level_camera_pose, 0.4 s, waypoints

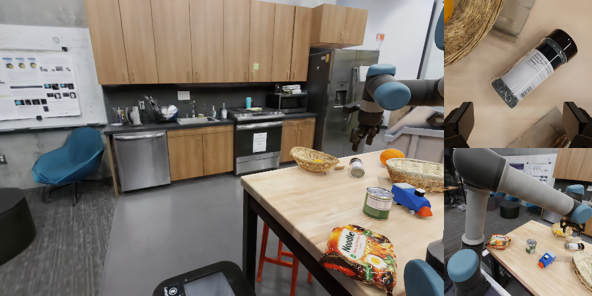R 549 258 813, 11 96 24, 89 -20 41, 72. Camera 399, -1 30 95, 100 2 0
R637565453511596524589480541072

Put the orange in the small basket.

R605574470500600499599500515072
